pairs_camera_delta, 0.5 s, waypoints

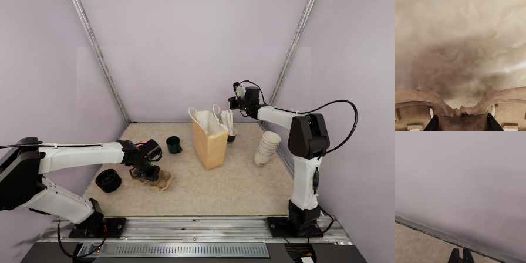R 210 -202 822, -36 -43 83, 93 -25 28, 6. L -227 232 657, 8 65 76, 95 18 -26, 44. Camera 663, 0 -77 -64

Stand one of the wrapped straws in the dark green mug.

R: position x=+2 y=-60 z=-41 rotation rx=+1.3 ry=-0.6 rz=+0.7 grip=-1 | L: position x=+124 y=+17 z=-27 rotation rx=+0.8 ry=-7.9 rz=-4.8 grip=-4
